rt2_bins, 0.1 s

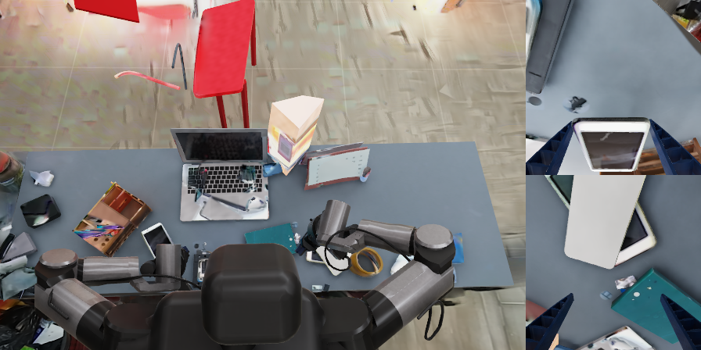R 314 -209 82, 14 10 -99, -76 65 -4, 100. L 254 260 53, 24 19 -95, -54 84 3, 79. Camera 0 -45 1351, 39 -1 -92, -3 -100 0

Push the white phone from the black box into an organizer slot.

0 126 118 125 130 127 115 0 126 134 125 128 127 145 160
